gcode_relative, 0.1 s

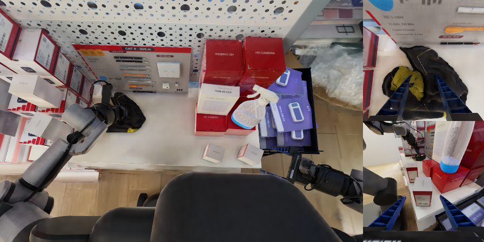R 217 -308 91, 35 86 -37, 93 -38 0, 91. L 421 318 28, 50 0 -86, 2 -100 1, 60. Camera 145 21 838, 28 1 -96, 4 -100 0

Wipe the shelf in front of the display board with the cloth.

T1 G91 G1 X0.0 Y0.0 Z0.0 A0.0 B0.0 C0.0 S92.1
T2 G91 G1 X-0.2 Y1.7 Z0.0 A0.0 B0.0 C0.0 S59.3
